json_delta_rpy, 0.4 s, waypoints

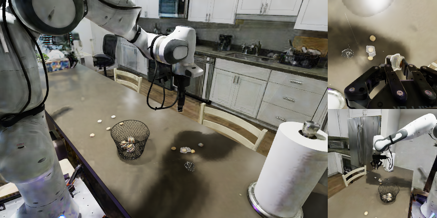R 577 -32 200, 1 -1 -100, 72 69 1, 25. Camera -11 -507 590, 63 62 -47, 72 -70 4

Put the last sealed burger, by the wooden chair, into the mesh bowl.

{"arm": {"position": {"x": -110.9, "y": 51.1, "z": -5.2}, "rotation": {"roll": -1.3, "pitch": -0.8, "yaw": 4.7}, "grip": 0.14}}
